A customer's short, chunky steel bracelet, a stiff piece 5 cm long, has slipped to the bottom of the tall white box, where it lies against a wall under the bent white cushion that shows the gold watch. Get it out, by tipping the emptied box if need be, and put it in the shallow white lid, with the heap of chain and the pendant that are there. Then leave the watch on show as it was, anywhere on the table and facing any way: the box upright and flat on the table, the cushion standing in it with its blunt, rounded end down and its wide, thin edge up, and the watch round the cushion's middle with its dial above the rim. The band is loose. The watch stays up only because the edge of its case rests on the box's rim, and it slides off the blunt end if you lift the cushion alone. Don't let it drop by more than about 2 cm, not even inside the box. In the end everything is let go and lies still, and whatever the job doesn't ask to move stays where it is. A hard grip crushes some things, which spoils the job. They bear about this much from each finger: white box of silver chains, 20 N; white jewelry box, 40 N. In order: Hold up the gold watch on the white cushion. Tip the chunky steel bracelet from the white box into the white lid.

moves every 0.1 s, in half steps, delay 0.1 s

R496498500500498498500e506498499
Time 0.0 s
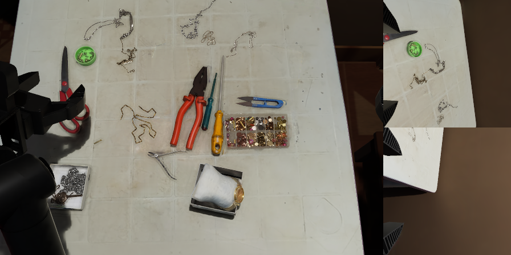C573 R589677333477524594597500524094e578674195 L426681336526557578595499469095e435677221

R482492496501490494500e525492493
R459486491502480486500e550482485
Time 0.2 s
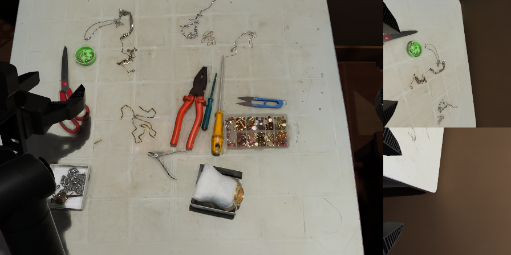C573 R589677333476524594597499525094e579673195 L426681336526557578595499469095e435677221

R435486485502472482500e571470478
R415492472500464480500e587458478
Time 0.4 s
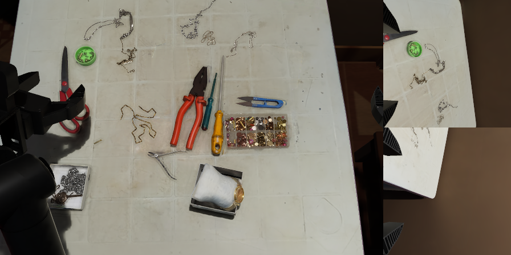C573 R584675332469524592594493533094e585671193 L426681336526557578595499469095e435677221

R394504456498456478500e597446479
R378516436494450479500e603434483
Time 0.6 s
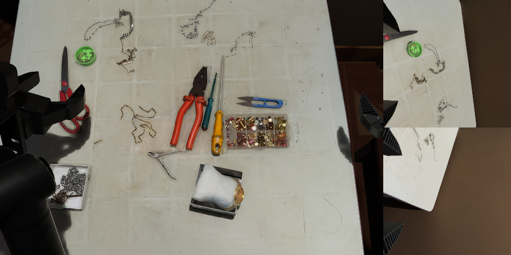C573 R574674329459527587588486546094e595667191 L426681336526557578595499469095e435677221

R369530415490446483500e604422492
R369540395485446486500e600414503
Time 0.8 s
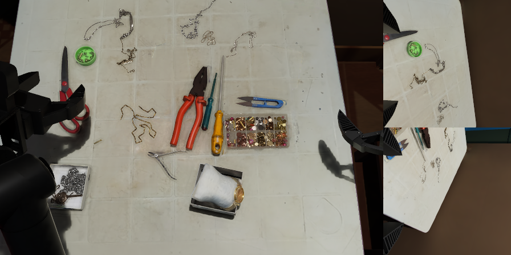C573 R562675322445532577577481562094e605659190 L426681336526557578595499469095e435677221

R377550375481446490500e591410512
R391550361479448494500e580410521
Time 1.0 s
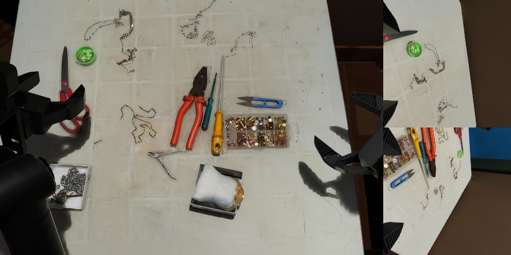C573 R548679311433538564562482576094e615650191 L426681336526557578595499469095e435677221

R409548359476454495500e567414528
R429542365476460497500e553424532
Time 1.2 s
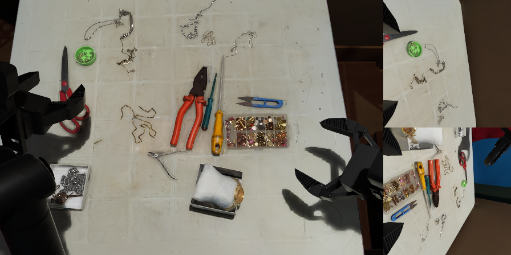C573 R538684297424544548547487587094e623641193 L426681336526557578595499469095e435677221

R447532381478468500500e539436533
R464524407482478498500e527452525
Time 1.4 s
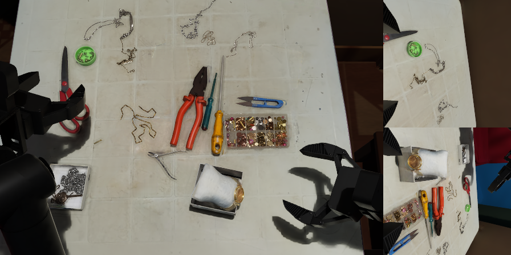C573 R531688284419548533535494594094e628634196 L426681336526557578595499469095e435677221

R480514443490486499500e514472516
R491504475496494502500e505490507
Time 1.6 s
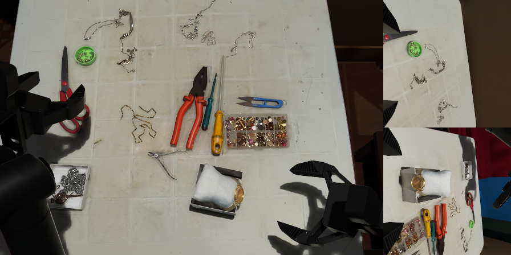C573 R528690276417550525528499596094e631630199 L426681336526557578595499469095e435677221

R499502492
R500502496
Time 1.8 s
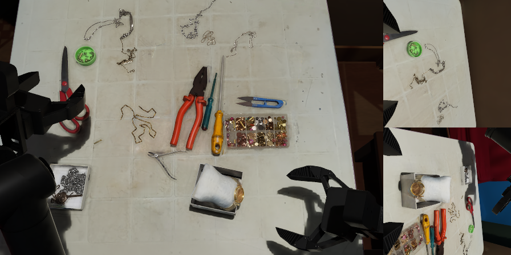C573 R527690274416549523527500596094e631629199 L426681336526557578595499469095e435677221

R500502498
hold
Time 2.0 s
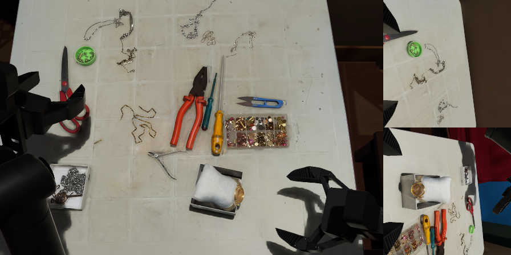C573 R527690274416549523527500596094e631629199 L426681336526557578595499469095e435677221

hold
R490506503500500498460
R479512508500498498460
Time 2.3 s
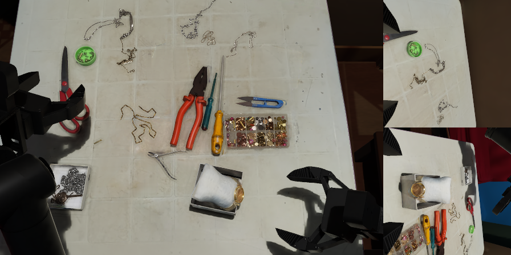C573 R527691274417550523527500596092e631629200 L426681336526557578595499469095e435677221

R458516513500496502460
R445524520500498502475
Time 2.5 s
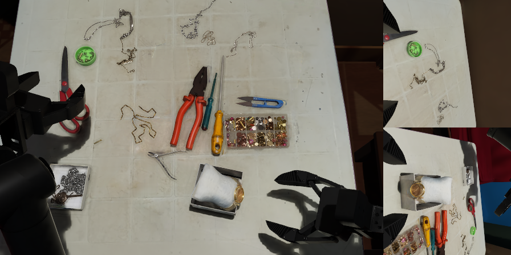C573 R524692275417551522526500597066e630633201 L426681336526557578595499469095e435677221

R446522518502498502491
R452518515
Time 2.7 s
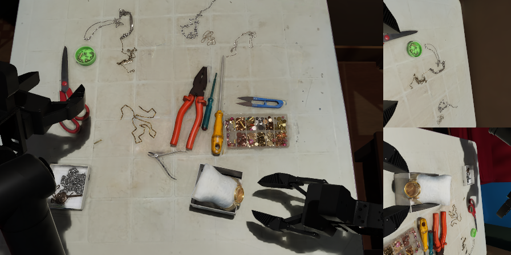C573 R519695277416550522525500597051e626640202 L426681336526557578595499469095e435677221

R465518510
R471514507
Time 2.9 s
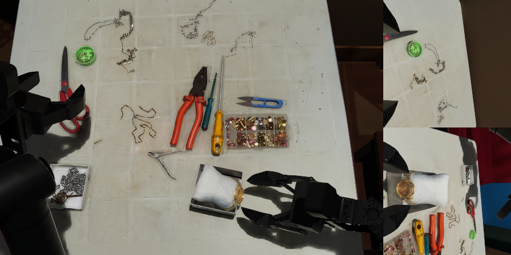C573 R514697278416550522525500597050e622646204 L426681336526557578595499469095e435677221

R481508504
R487504505
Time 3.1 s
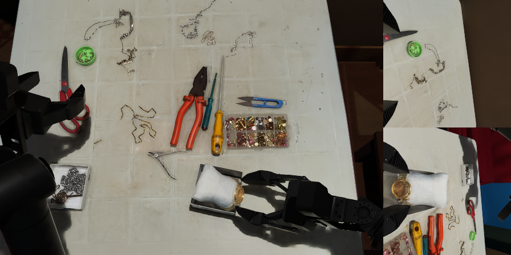C573 R512698279416550522525500597050e621648204 L426681336526557578595499469095e435677221

R494502503500500500460
R498500502500500500460
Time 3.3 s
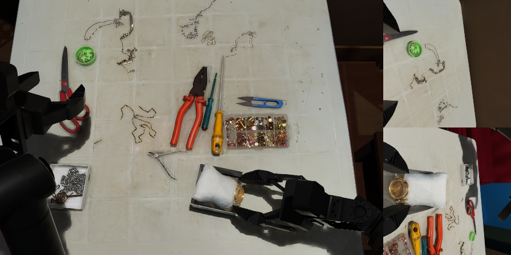C573 R511699279416550521525500597045e620649205 L426681336526557578595499469095e435677221

R500500500500500500460
R498500500500500500468
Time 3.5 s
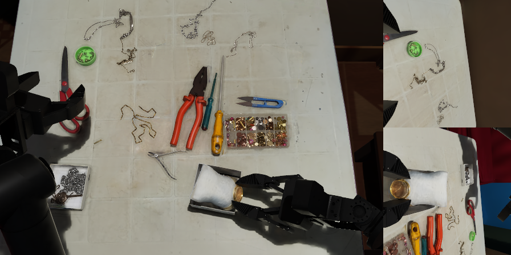C573 R511699279416550522525500597032e620649205 L426681336526557578595499469095e435677221

R498500500500500500468
R500500500500500500468
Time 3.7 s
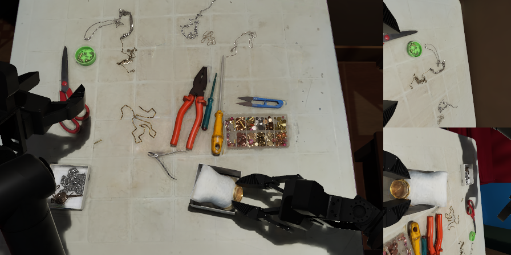C573 R511699279416550522525500597032e620649205 L426681336526557578595499469095e435677221

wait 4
R500492500
R500482500
R490474503
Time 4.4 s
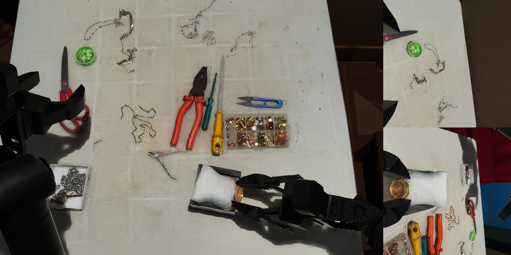C573 R511698279416550521525500597032e620649205 L426681336526557578595499469095e435677221

R483470506 Le481496494
R477462507 L511502493500508500460e472496485
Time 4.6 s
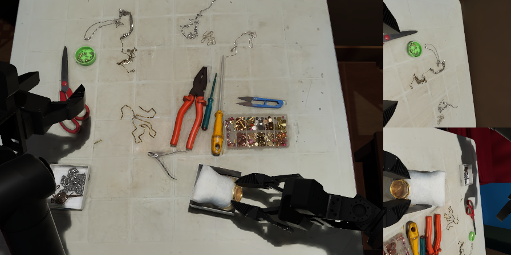C573 R510696279416551521525500597032e620650205 L427681337527557578595498469095e434677221

R475460507 L518504484500516502460
R479454506 L544506471502532500460
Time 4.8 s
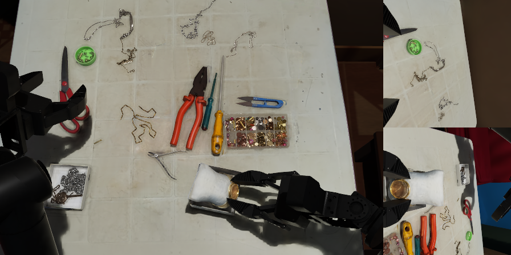C573 R507692280416551521525500597032e619651207 L429681335531557576593499463075e431677219

R485446504 L561508457502544498460
R493430505 L568514447502550498473
